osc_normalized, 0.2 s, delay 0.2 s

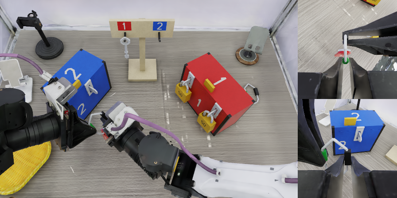R 233 94 203, 70 71 -5, 71 -70 11, 10. L 210 135 200, 48 -73 -48, -69 -65 31, 10. Camera 5 0 720, 48 -2 -88, -1 -100 2

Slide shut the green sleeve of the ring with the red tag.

[0.001, -0.001, 0.002, 0.003, -0.001, -0.003, 1.00, -0.006, -0.018, -0.066, 0.000, 0.000, 0.000, 0.92]
